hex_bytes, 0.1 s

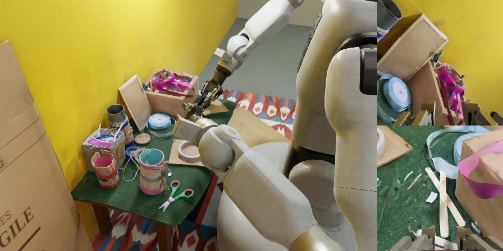R 48 755 1074, -53 71 -47, -66 0 75, 23. L -24 562 790, -32 29 90, 40 -82 40, 31. Camera 789, 0 62 79, 100 0 0

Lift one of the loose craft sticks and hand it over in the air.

7F780A7FC800800800C5C800800800800800800B3C
